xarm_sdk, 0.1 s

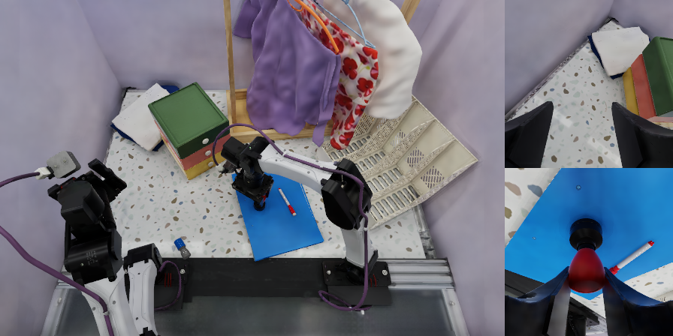R 216 -17 84, 1 5 -100, 85 -52 -2, 34. L 162 390 325, 82 51 -25, 56 -81 19, 66. Camera -167 11 968, 49 0 -87, 0 -100 0
right.set_servo_cartesian([215.8, -17.1, 84.3, -179.1, -2.6, 58.5])
right.set_gripper_position(332)
left.set_servo_cartesian([162.3, 389.5, 324.7, 143.3, -71.6, 70.0])
left.set_gripper_position(642)

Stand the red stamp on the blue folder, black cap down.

right.set_servo_cartesian([206.9, -25.7, 73.1, -179.6, 1.2, 58.6])
right.set_gripper_position(0)
left.set_servo_cartesian([156.1, 421.3, 343.5, 149.4, -80.5, 72.2])
left.set_gripper_position(644)
